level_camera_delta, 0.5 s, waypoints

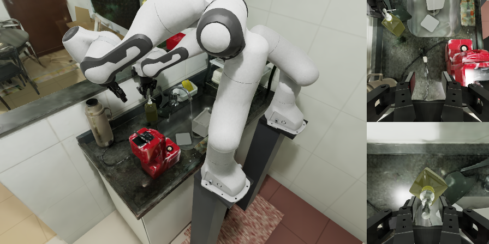R -212 817 1070, 0 100 0, 72 0 69, 34. L -273 591 763, 25 94 23, 69 0 -72, 40. Camera 1007, 0 70 71, 100 0 0

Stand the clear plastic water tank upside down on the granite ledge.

R558407502500502500499 L500500500500500500500
